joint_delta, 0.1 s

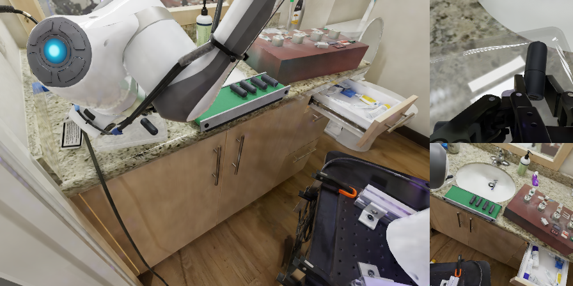R joints -17 36 29 -110 -85 125 -54, 17 675 22, 60 37 -71, 52 -86 -1, 23. Camera -309 314 354, 65 30 -70, 45 -89 4

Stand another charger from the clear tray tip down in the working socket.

R494491503486502506490477
